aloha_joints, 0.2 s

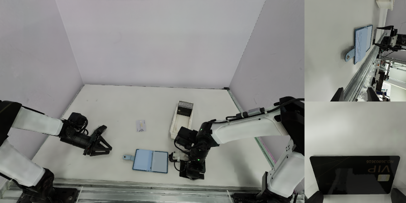R joints 60 99 51 -43 0 -18, 134 -165 13, 0 0 -100, 98 -20 0, 84. L joints -11 86 26 -16 61 -17, 181 215 65, -6 -88 -47, -3 -47 88, 30. Camera -183 19 664, 76 0 -65, 2 -100 2
[-0.185, 1.502, 0.456, -0.275, 1.069, -0.293, 0.32, 1.056, 1.722, 0.894, -0.747, 0.001, -0.320, 0.89]

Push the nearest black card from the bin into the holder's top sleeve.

[-0.185, 1.502, 0.456, -0.275, 1.069, -0.293, 0.32, 1.069, 1.721, 1.008, -0.875, 0.005, -0.313, 0.82]
